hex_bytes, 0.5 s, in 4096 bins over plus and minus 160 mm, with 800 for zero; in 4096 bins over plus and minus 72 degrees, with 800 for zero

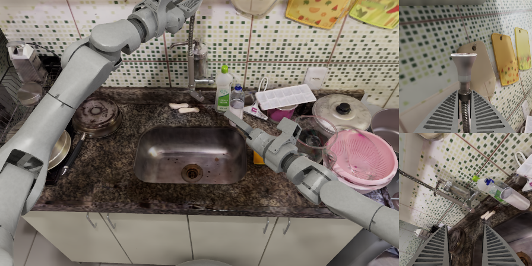R 90 769 655, -53 24 81, 53 84 10, 68. L -19 446 839, 57 9 82, 76 33 -56, 23. Camera 1030, -2 79 62, 100 3 0

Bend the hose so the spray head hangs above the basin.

8008008008008008006BC7DA9907887A383BA32E48
